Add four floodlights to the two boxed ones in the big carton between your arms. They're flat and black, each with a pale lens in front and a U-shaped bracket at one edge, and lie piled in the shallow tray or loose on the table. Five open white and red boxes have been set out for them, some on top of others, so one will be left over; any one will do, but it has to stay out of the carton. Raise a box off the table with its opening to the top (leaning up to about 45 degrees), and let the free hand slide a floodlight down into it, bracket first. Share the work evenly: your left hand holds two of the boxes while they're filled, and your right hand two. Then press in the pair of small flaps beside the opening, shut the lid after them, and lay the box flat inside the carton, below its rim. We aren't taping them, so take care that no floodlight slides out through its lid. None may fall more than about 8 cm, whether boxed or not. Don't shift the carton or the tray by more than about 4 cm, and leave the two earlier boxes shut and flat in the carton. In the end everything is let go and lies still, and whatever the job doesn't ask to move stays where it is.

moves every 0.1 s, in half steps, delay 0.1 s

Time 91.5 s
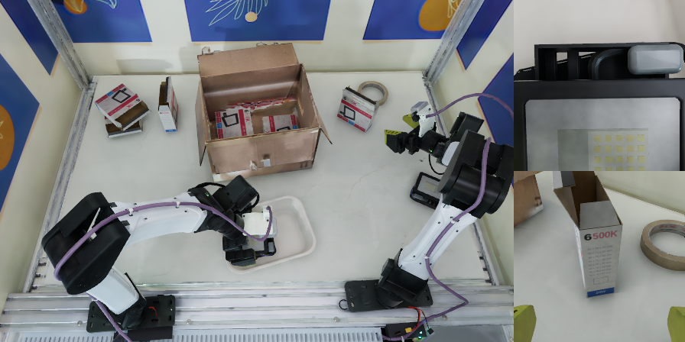C559 R597711417441533574578499562074 L498727336540592502506500400093

L501498508
L499498507
L499498507
L499498507
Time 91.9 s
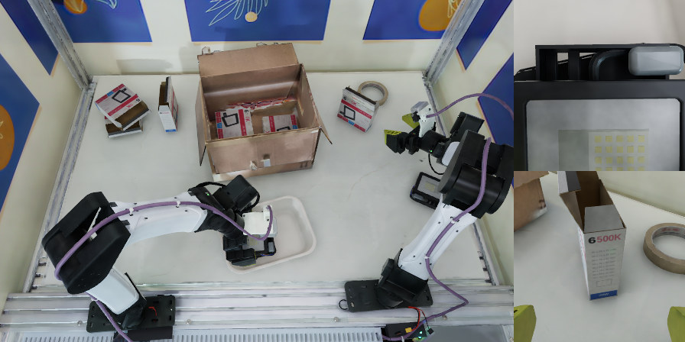C559 R597711416440532573578500563074 L498727336540592502507499400093

L499498507
L499498507
L499498507
L501498506
L501498506
L500498503
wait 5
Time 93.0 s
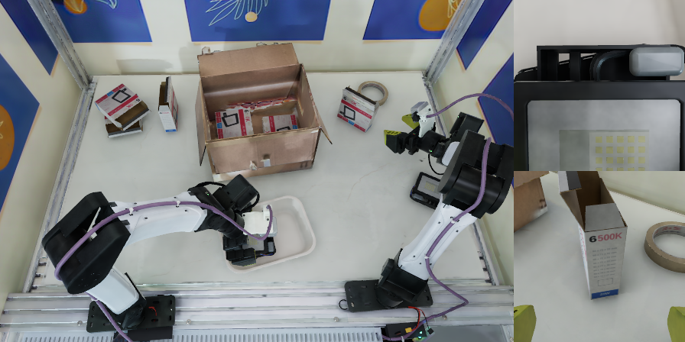C559 R597711416440532573578500563073 L498727336540592502507499400093

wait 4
R481514518507486501500
R462530536513474503500
R459532539515470504500
R447538542517466508500
R443530547520464510500
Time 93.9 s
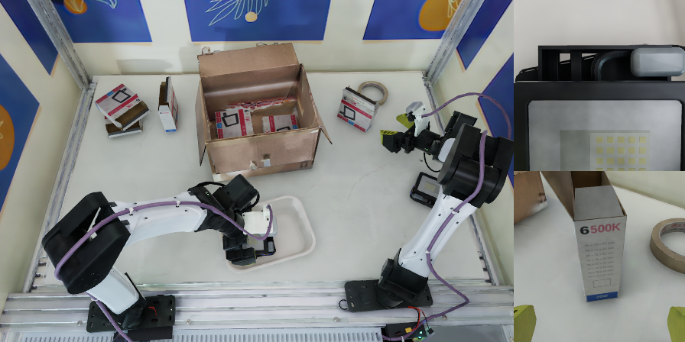C559 R595717421435531569573502568073 L497727336539592503507500400093

R450522548523468510500
R452516539520474510500
R454508530519482512500
R460500525517488511500 L486500495
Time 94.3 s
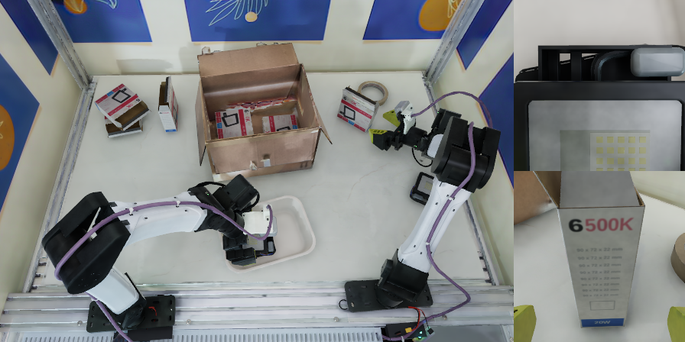C559 R589723428427525563565501576073 L497727336539592503507500400093

R467498520514490508500 L475502490500502500500
R473496515509492507500 L464502487
R478496508508494506500 L461506482
R479500507508494506500 L464512477495504504500
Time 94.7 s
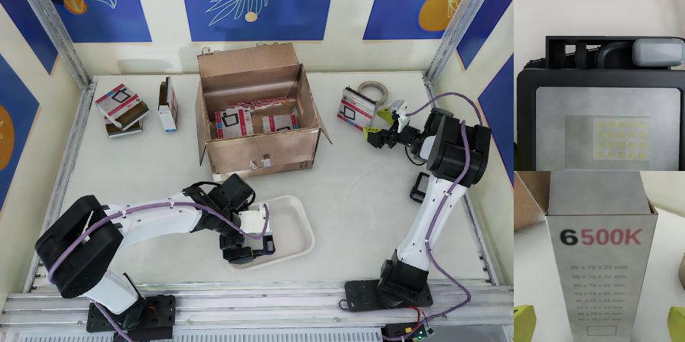C559 R586724430425520563564500577073 L495726337540591505508502400093

R479502504506494505500 L468516473494506505500
R480506502505494504500 L475518470492508504500
R480508502505494504483 L484516475492506504500
R481512505505494506483 L490514480490504503500
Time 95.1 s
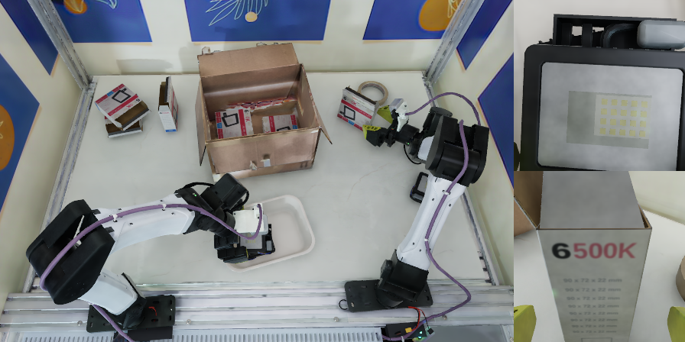C559 R585723432425518564565499576070 L492726337540591507508504400093

R481514505505494506491 L498514483490502503500
R481512505505494506500 L499512484490502503500
R482504504506494505500 L499512484490502503500
R485498503506492502500 L499512484490502503500
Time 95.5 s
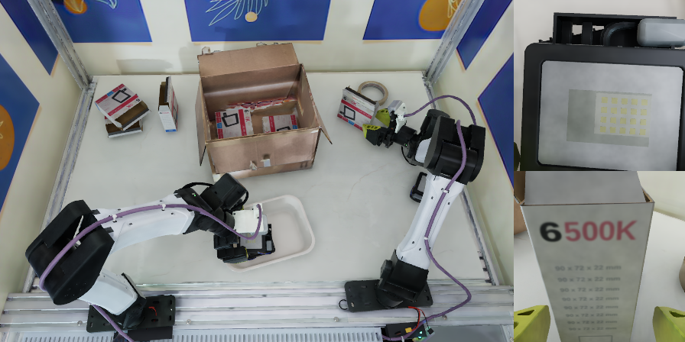C559 R585725432425517564565501576057 L492725337540591507508504400093

R484498501506492502500 L499512484490502503500
R484500501504492501500 L499512484490502503500
R484504498504492501500 L498512486490502503500
R486502499504494501500 L498512486490502503500
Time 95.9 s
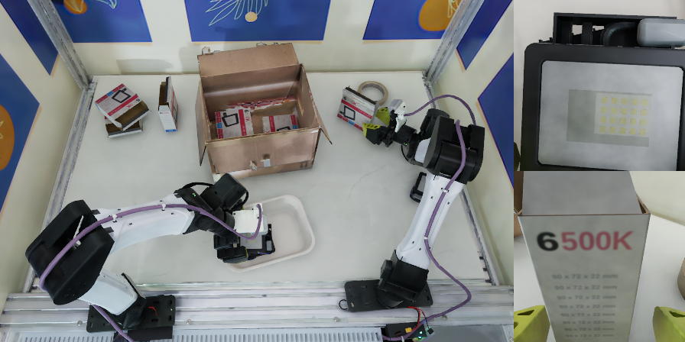C559 R584725433424515564564500576057 L492725337540591507508504400093

R490502500 L498512486492502501500
R496500499 L498512486492502501500
L498512486492502501500
L498512486492502501500
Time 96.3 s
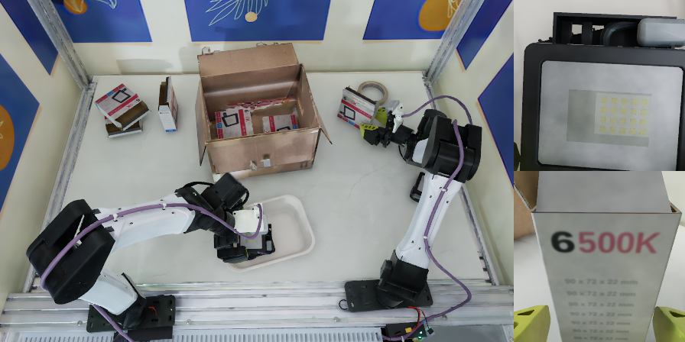C559 R583725433423514562563499578057 L492725337540592507508504400093

L498512486493502502500
L498512486493502502500
L498512486493502502500
R502502501497500500472 L497512478493502502479
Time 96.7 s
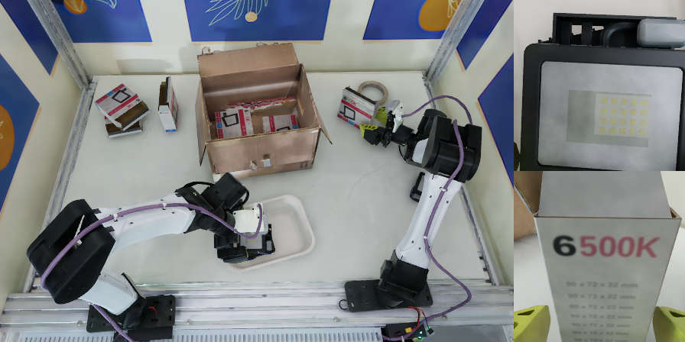C559 R583725433423514562562499578057 L492725337540592507508504400093

R502502501497500500472 L499514469493502502479
R500502500497500500485 L497514468493502502482
R501502498497500500492 L495514471493502502482
R500496497497500500492 L494492472492502504482
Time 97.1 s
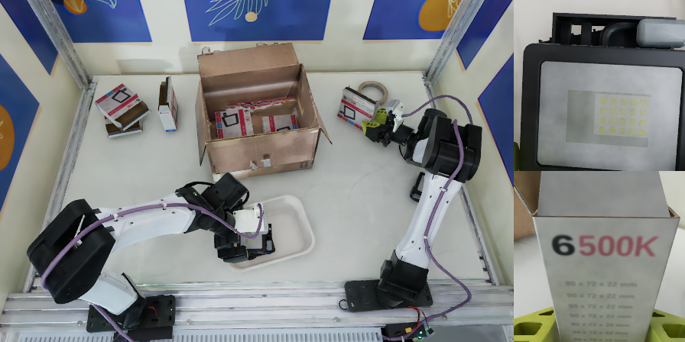C559 R583725433423514562562498578037 L492725337540592507509504400091

R500486497496500502492 L492470474494504505490
R499480492493500502490 L488442483501508511490
R495474486490500503490 L483416492512512517490
R494470482488500503490 L486400502523516516490
